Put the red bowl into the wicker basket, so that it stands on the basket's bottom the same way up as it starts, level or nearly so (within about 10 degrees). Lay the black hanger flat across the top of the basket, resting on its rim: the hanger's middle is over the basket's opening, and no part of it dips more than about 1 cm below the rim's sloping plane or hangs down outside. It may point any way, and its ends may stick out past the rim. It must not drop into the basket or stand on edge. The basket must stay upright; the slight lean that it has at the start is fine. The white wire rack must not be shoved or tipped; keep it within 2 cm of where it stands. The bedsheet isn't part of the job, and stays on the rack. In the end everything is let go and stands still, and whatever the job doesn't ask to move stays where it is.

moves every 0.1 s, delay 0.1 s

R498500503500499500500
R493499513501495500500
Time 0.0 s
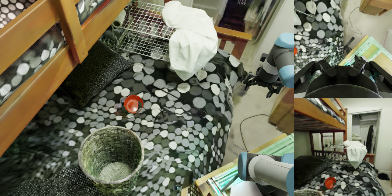C554 R624706407499600497591499460085

R483499528501488501500
R470499547502481501500
R454502565503473502500
R434508581504466502500
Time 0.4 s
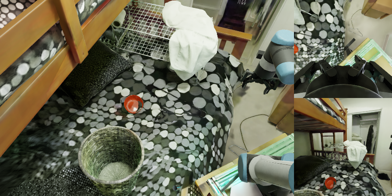C554 R620706413499600498594500467085

R413517592504459503500
R426517573503467502500
R407527576504463502500
R387539575504459503500
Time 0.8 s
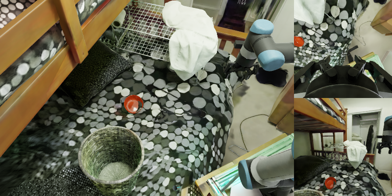C554 R602709435497600501600503499085

R406535559503467502500
R383548558504462503500
R411539539503472502500
R386554538503467502500
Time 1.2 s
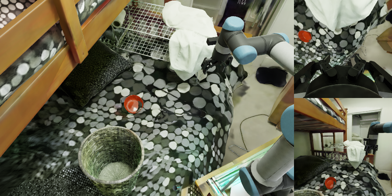C554 R580717449495600503596504526085

R412543525502475502500
R386560523503468502500
R411548514502476502500
R387565509503470502500
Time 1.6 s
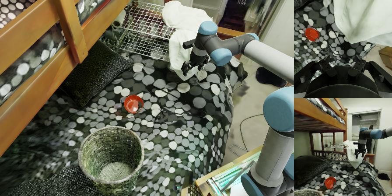C554 R556728457493600504587504549085

R413551503502477502500
R393567496503472502500
R381578486503468503500
R403566486502474502500
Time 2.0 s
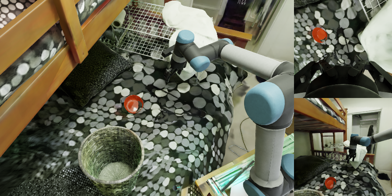C554 R532741459490599505574504567085

R399572478502473502500
R405571472502474502500
R413568470502476502500
R431556473502481502500
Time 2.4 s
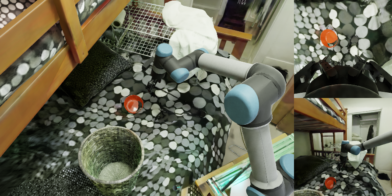C554 R507758455487599504557504582085

R453540479501487501500
R473525486501492500500
R486514492500496500500
R493508495
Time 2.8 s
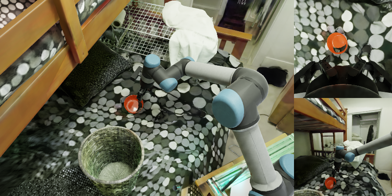C554 R494768450485599504546503589085

R497505497
R498504498
R499503498
R499502499
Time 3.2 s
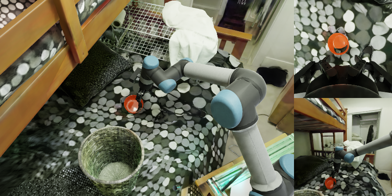C554 R493769449485599504545503589085

hold
hold
hold
hold
R499504504500500500484
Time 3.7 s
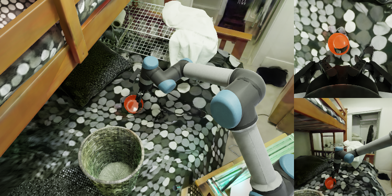C554 R493770449485599504545503589085

R497508508500500500484
R495512512500500500484
R494514515
R495513514501500501492
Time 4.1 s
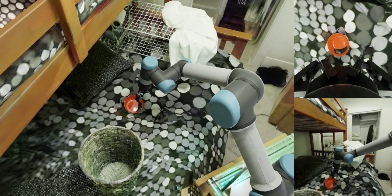C554 R492771450485599504545503589072

R494513515501500501483
R494514516501500501483
R494514517501501501483
R494514517
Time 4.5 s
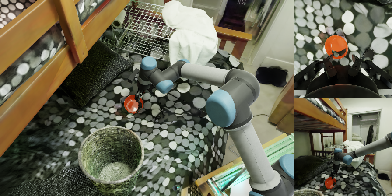C554 R490775453485599504545503589064

R495514516500501500493
R495513514500500500487
R496513513500500500487
R497512511500500500487
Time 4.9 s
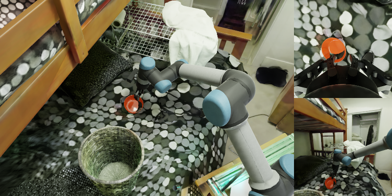C554 R488778457484599505545503589052

R498512510
R498511508500501500495
R498510508
R498509507
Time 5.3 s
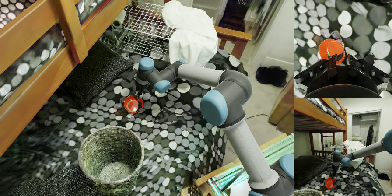C554 R487781459484599504545503589039

R499507506
R500506505501500501491
R500506505501500501491
R500506504501500500491
